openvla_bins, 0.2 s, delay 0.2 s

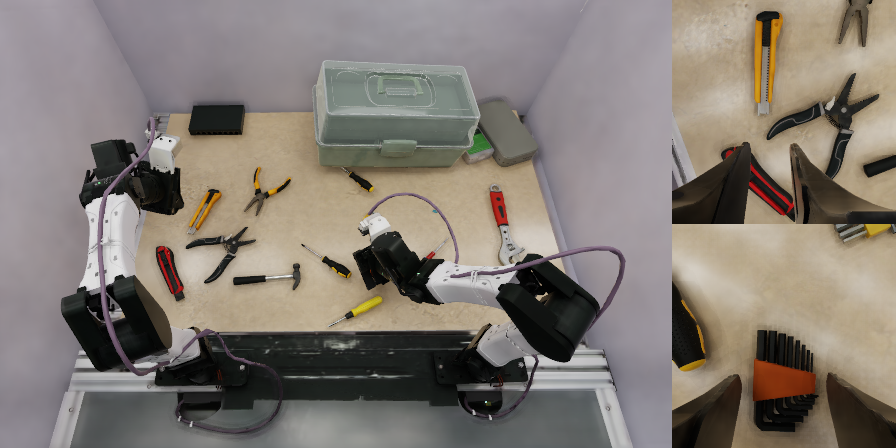R 96 100 1018, -36 -20 91, 86 -44 24, 61. L -368 -54 928, 16 -17 97, 97 23 -12, 30. Camera 972, 0 -48 -88

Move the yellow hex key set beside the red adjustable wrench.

129 119 107 128 130 129 176 128 128 128 128 128 128 82
